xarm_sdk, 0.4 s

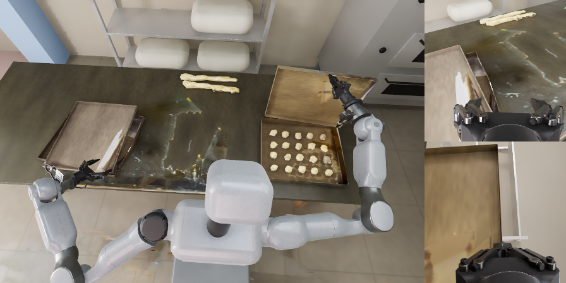R 695 -496 445, 94 34 1, -1 0 100, 3. L 296 567 165, 70 -40 -59, -51 -86 -3, 89. Camera -137 20 1231, 49 2 -87, 6 -100 1
right.set_servo_cartesian([695.4, -495.8, 445.4, 89.6, 0.1, 110.0])
right.set_gripper_position(24)
left.set_servo_cartesian([295.7, 566.8, 164.7, -177.2, -54.1, -33.2])
left.set_gripper_position(850)

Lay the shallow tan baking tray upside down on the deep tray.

right.set_servo_cartesian([666.5, -498.3, 441.8, 91.0, -0.4, 109.5])
right.set_gripper_position(0)
